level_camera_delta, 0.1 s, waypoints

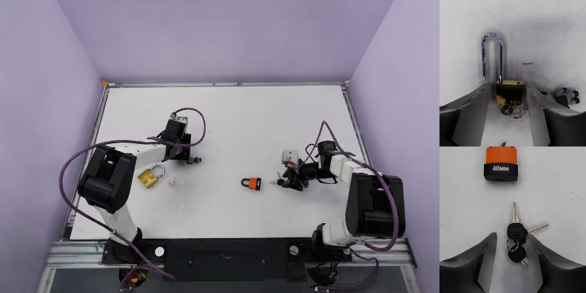R 221 902 396, -78 60 14, 18 0 98, 36. L -172 931 524, 5 83 56, 100 0 -8, 42. Camera 953, -1 86 51, 100 2 0

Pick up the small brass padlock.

R500500500499501500501 L500503497502503501501
